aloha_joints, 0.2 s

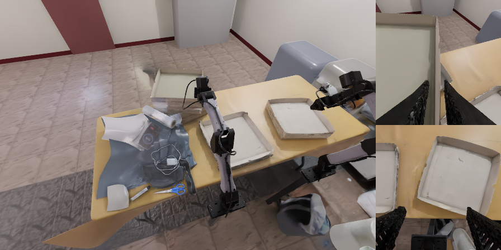R joints -12 78 99 -85 -5 -12, 277 -352 306, 45 0 -89, 1 -100 1, 94. L joints -3 134 143 -41 17 9, 632 232 282, 79 -33 -52, -37 -93 2, 26. Camera -122 567 950, 60 -18 -78, -30 -95 0
[-0.049, 2.340, 2.492, -0.718, 0.295, 0.153, 0.28, -0.215, 1.359, 1.733, -1.481, -0.093, -0.210, 1.00]

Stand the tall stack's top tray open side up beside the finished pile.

[-0.056, 2.337, 2.454, -0.677, 0.258, 0.150, 0.28, -0.215, 1.359, 1.733, -1.481, -0.093, -0.210, 1.00]
